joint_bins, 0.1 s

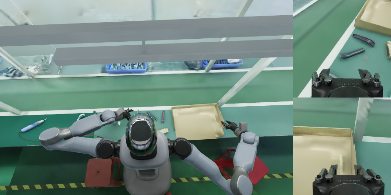R joints -138 39 97 87 50 -20 -46, 246 -693 109, 66 5 -75, 8 -100 0, 41. L joints 137 9 -87 -139 -71 34 2, 324 82 145, 33 -57 -75, -89 -46 -4, 73. Camera -116 -27 1304, 46 0 -89, -3 -100 -2

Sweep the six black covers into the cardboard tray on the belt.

129 127 127 125 128 128 128 100 133 154 124 128 113 130 109 179
